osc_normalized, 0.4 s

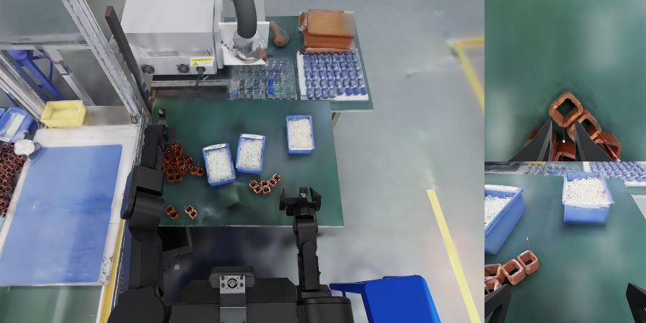R 439 -227 91, 92 1 -39, 2 -100 3, 99. L 695 290 50, 38 0 -93, 0 -100 0, 19. Camera 29 -21 1175, 44 0 -90, -1 -100 0

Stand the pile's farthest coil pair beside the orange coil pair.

[0.000, 0.000, 0.000, 0.000, 0.000, 0.000, -0.98, -0.003, 0.002, -0.008, -0.002, 0.001, 0.012, 1.00]
